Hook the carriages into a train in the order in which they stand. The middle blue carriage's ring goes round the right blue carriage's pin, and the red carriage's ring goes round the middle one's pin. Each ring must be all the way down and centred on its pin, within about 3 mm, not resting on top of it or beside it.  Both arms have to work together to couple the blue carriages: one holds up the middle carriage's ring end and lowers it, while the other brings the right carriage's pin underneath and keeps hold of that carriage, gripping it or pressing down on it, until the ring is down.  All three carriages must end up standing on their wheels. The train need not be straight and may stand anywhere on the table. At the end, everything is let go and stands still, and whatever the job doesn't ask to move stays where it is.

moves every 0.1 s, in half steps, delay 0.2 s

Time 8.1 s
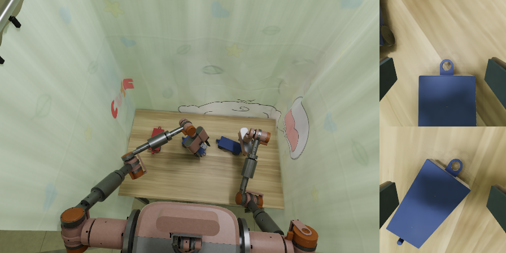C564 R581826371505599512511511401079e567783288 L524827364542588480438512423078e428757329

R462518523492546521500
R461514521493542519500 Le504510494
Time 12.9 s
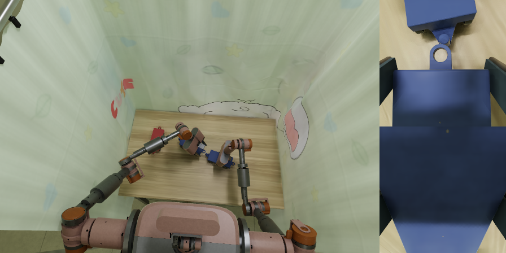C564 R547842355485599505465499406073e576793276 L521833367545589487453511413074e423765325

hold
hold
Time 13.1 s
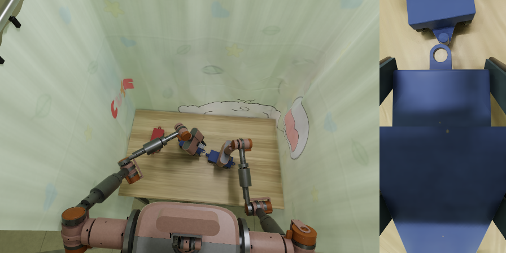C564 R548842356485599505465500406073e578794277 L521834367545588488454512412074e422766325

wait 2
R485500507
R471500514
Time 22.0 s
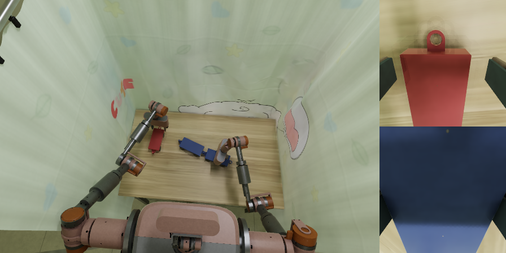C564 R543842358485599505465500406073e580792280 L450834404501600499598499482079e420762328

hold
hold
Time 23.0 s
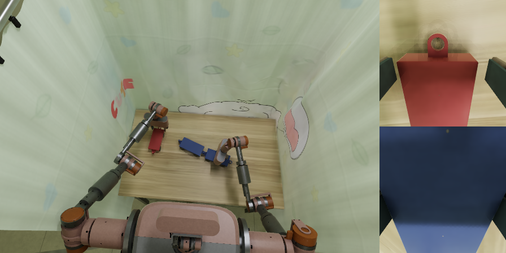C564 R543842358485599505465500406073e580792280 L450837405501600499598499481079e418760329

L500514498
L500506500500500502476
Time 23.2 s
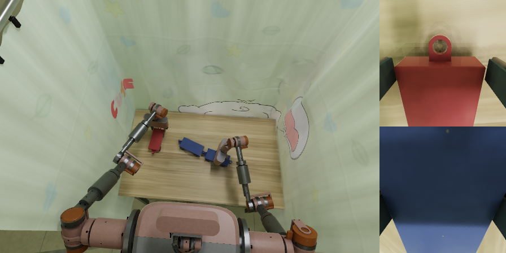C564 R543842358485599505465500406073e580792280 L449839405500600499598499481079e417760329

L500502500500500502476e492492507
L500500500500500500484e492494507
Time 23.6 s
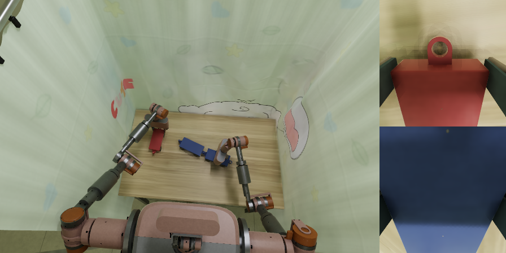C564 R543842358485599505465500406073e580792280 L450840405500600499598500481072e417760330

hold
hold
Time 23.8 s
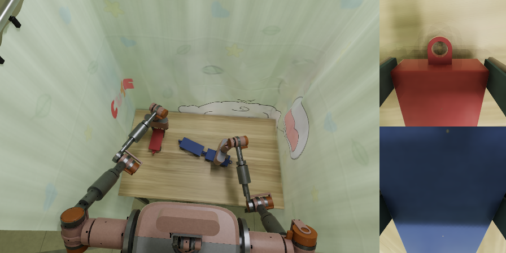C564 R543842358485599505465500406073e580792280 L450840405500600500598500482072e416759330

hold
hold
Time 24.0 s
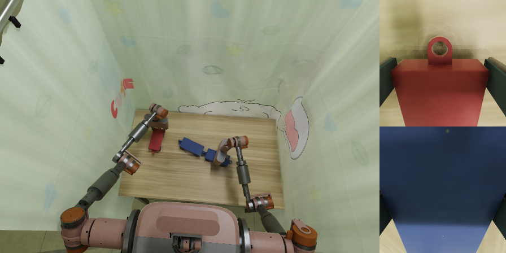C564 R543842358485599505465500406073e580792280 L450840405500600500598500482072e416759330

L500488500
L502474500
L514468503500516500490
L527468506500532500490
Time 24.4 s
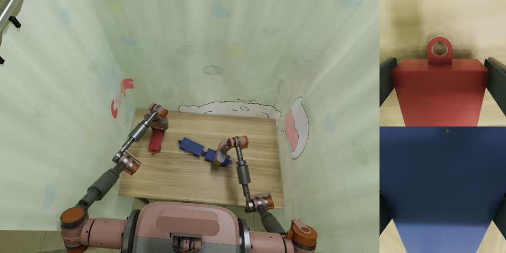C564 R543842358485599505465500406073e580792280 L449839405500600499598500481072e416759330

L537480505500542500490e510464519
L544492503500548500490e515462519
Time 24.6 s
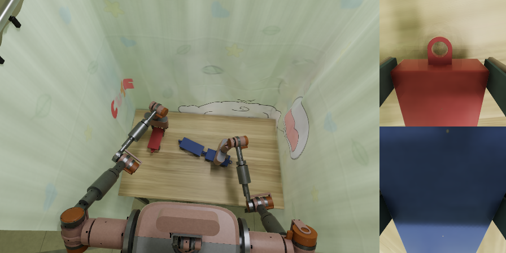C564 R543842358485599505465500406073e580792280 L451836405500600499596500474072e416758331

L540498499500550502490
L538498497500550502490
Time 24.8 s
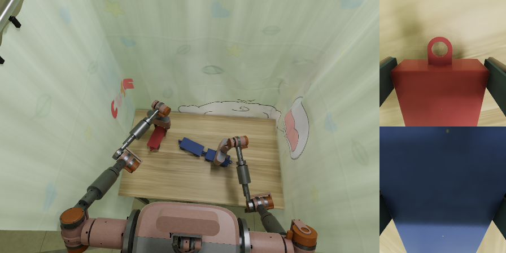C564 R543842358485599505465500406073e580792280 L455834405500600499591499458072e418755333

L541498491500550500490
L539498487500548500490
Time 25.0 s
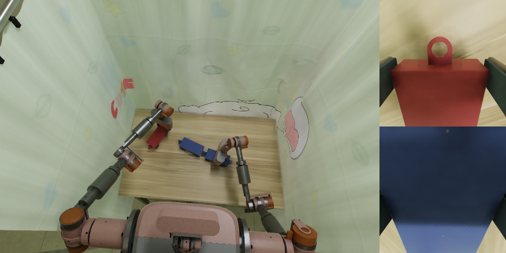C564 R543842358485599505465500406073e580792280 L459834405499600499581500441072e420752334

L535500485500550500490
L533500481500550500490e496496502
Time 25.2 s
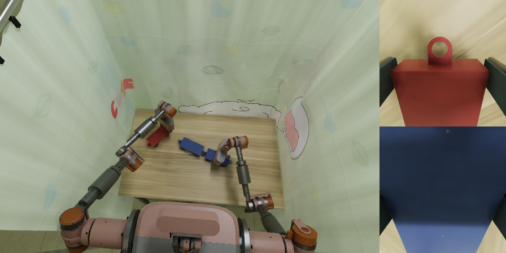C564 R543842358485599505465500406073e580792280 L463834404499600499569500427072e423751334

L528500478500550500490e486502503
L526500476500552500490
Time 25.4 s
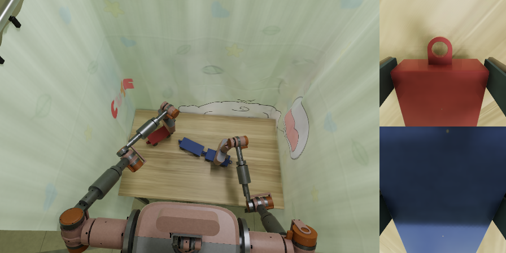C564 R543842358485599505465500406073e580792280 L467834402499600499554500416072e424750334

L520500474500550500490
L520500470500550500490
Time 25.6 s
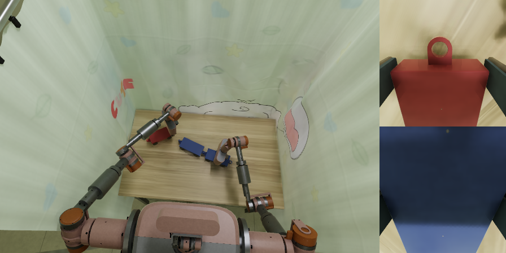C564 R543842358485599505465500406073e580792280 L470834400500600499537500407072e423750334

L516502469500550500490
L514502469500550500490
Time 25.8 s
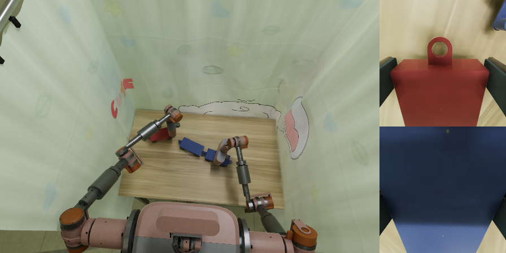C564 R543842358485599505465500406073e580792280 L472833398500600500519500402072e422752334

L510500469500546500490
L506500471500540500490
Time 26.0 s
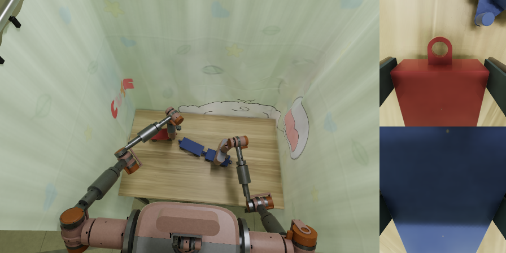C564 R543842358485599505465500406073e580792280 L474833395500600500500500400072e420754333

L502500478500530500490
L501502484500524500490
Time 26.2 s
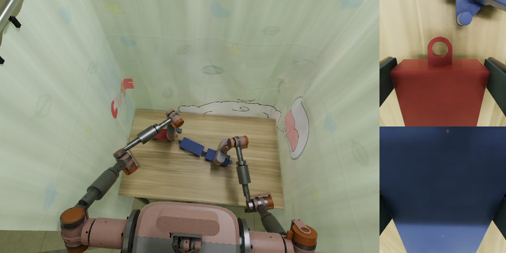C564 R543842358485599505465500406073e580792280 L475833392500600500484500401072e418756332

L499500492500512500490
hold
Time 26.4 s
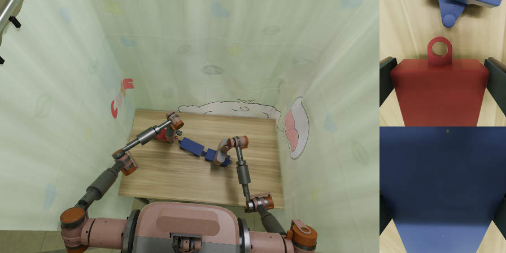C564 R543842358485599505465500406073e580792280 L475833389500600500473500404072e417757332

hold
hold
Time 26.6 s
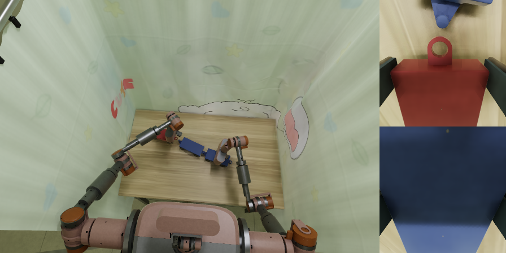C564 R543842358485599505465500406073e580792280 L475834389500600500470500405072e416757332

hold
L516500495
L529500488
L525500490
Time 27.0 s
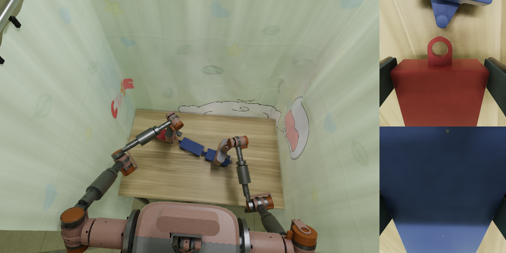C564 R543842358485599505465500406073e580792280 L475834389500600500470500405072e416757332

L516500495
L506508498e511512491
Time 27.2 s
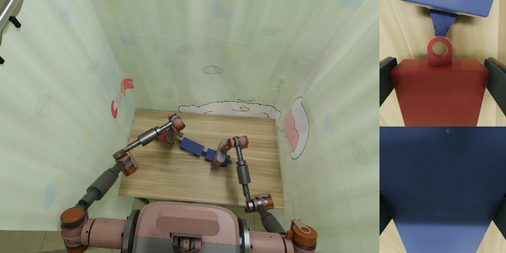C564 R543842358485599505465500406073e580792280 L478834387500600499470499405072e418757332

L502514498e509516489
L502510498
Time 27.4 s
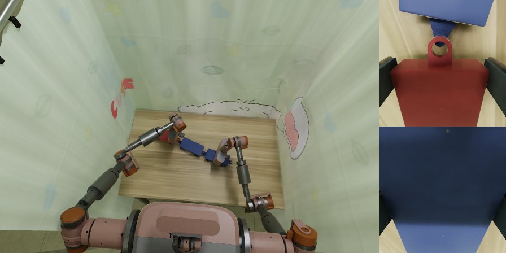C564 R543842358485599505465500406073e580792280 L479834387500600500470500405072e419757331

hold
hold
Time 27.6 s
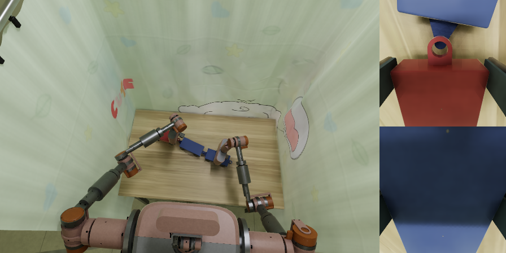C564 R543842358485599505465500406073e580792280 L479835387499600500470500405072e420758330

hold
hold
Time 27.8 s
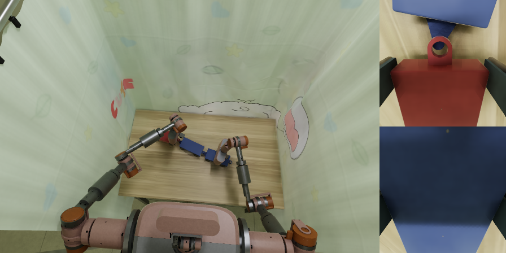C564 R543842358485599505465500406073e580792280 L479836387499600499470499405072e420759330

L502500502
L504502502
L504508502
L502512500
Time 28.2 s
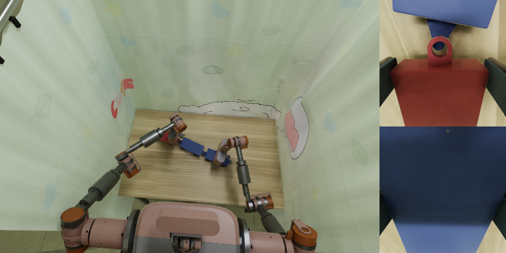C564 R543842358485599505465500406073e580792280 L479836387499600499470499405072e420759330

L500516500
L500516500
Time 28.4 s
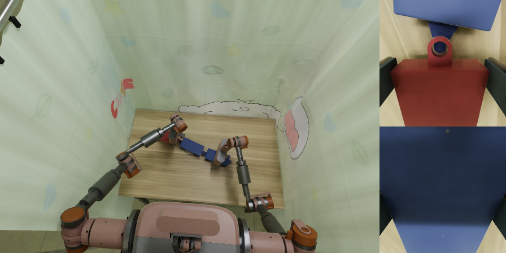C564 R543842358485599505465500406073e580792280 L479836387499600499470499405072e421759330

L500518500
L500516500
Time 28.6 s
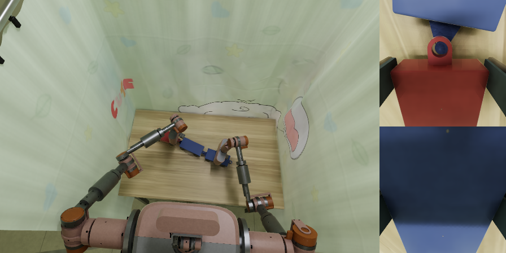C564 R543842358485599505465500406073e580792280 L479838387499600500470499405072e421759330

L500510500
hold
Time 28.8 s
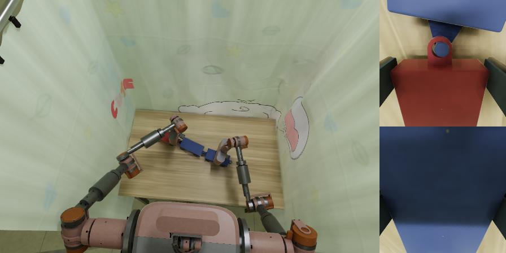C564 R543842358485599505465500406073e580792280 L479839387500600500470499404072e422759330

hold
hold
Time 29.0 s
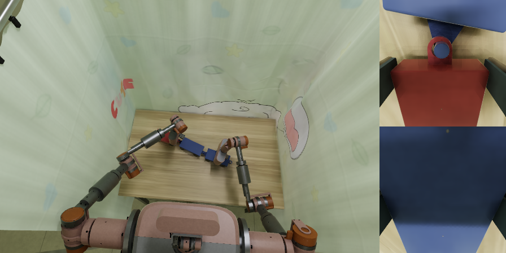C564 R543842358485599505465500406073e580792280 L479840387499600500471500404072e422759330

hold
R500500500500500500514 L502500498500500500514
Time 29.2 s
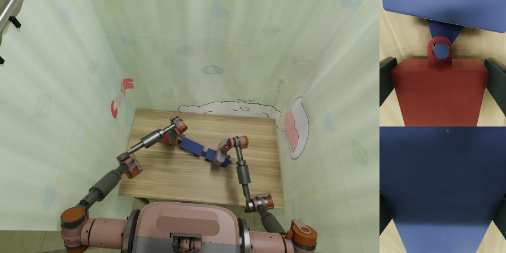C564 R543842358485599505465500406073e580792280 L479840387499600500471500404072e422759330

R500500500500500500506 L502500500500500500507
hold
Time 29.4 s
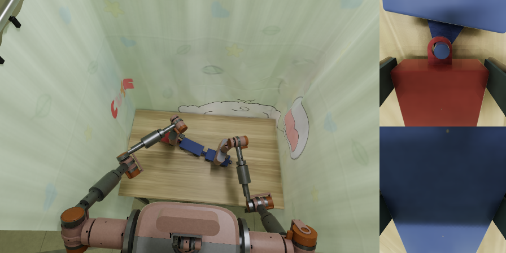C564 R543842358485599505465500406074e580792280 L479840387499600500471500404074e422759329

hold
hold
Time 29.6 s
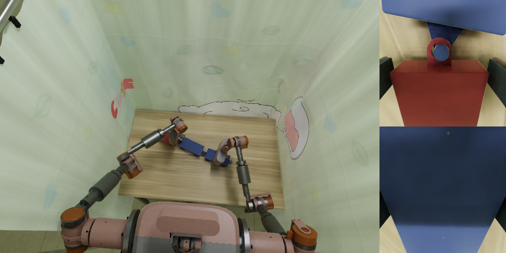C564 R543842358486599505465500406079e580792280 L480840387499600500470499404080e422759329

hold
R500482498 L500482500
R500464500 L500464500
R500438502 L500440500
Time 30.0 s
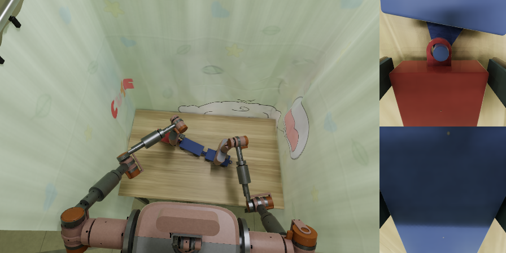C564 R543842358486599505465500406079e580792280 L480840387499600499470499404079e422759330

R500422502e517484533 L498424500
R498430502e521484533 L500432502
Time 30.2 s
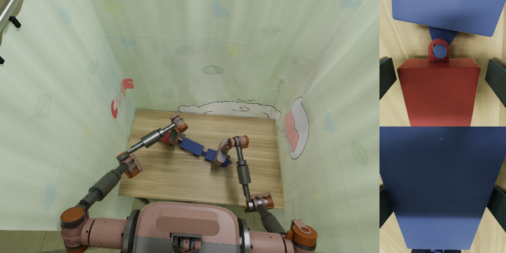C564 R544839357486599504466499406079e580792281 L480836387499600499470499405079e421758330

R502448502 L500448504
R500472502 L500472502
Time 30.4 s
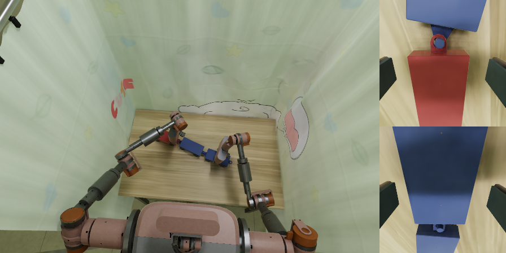C564 R543831358485599504465499406079e581790284 L480828387499600500470499405079e420757331

R500490502 L500490500
hold
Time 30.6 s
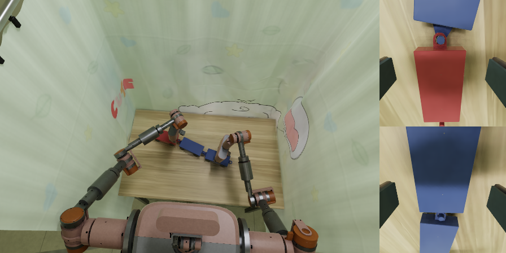C564 R544826358486599505465500406079e582789286 L480824387499600500470499405079e420755332

hold
hold
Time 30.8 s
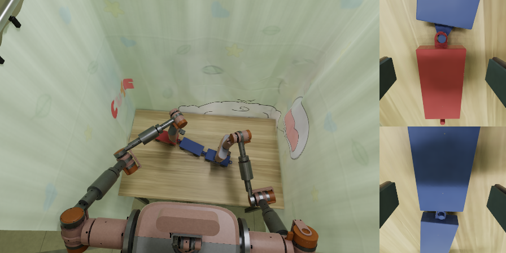C564 R544826358486599505465500406079e582789287 L480823387499600500470500405079e419755333

hold
hold
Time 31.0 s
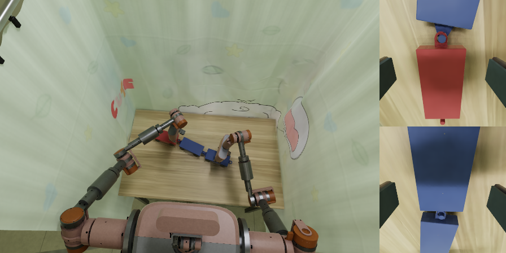C564 R544826358486599505465500406079e582789287 L480823387499600500470500405079e419755333

hold
hold
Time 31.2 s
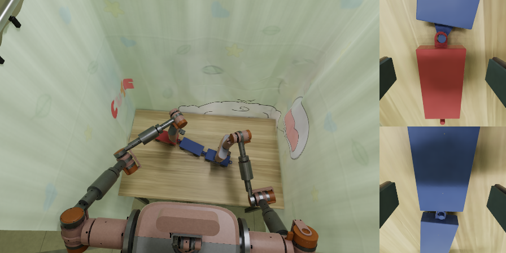C564 R544826358486599505465500406079e582789287 L480823387499600500470500405079e419755333

hold
hold
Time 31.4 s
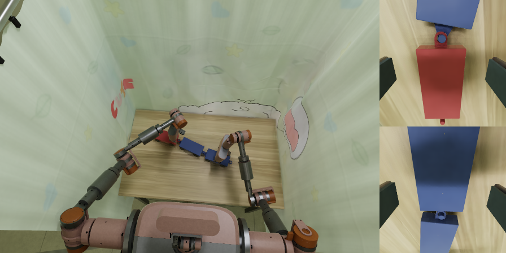C564 R544826358486599505465500406079e582789287 L480823387499600500470500405079e419755333

hold
hold
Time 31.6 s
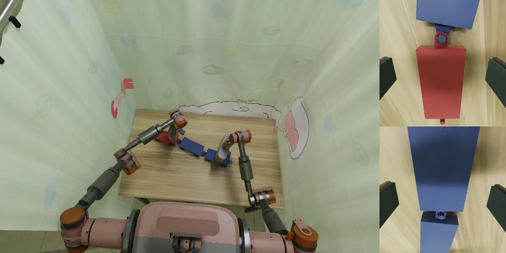C564 R544826358486599505465500406079e582789287 L480823387499600500470500405079e419755333

hold
hold
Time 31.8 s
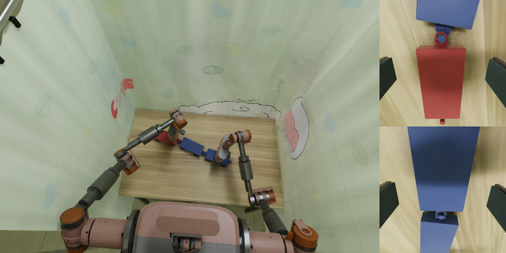C564 R544826358486599505465500406079e582789287 L480823387499600500470500405079e419755333

done
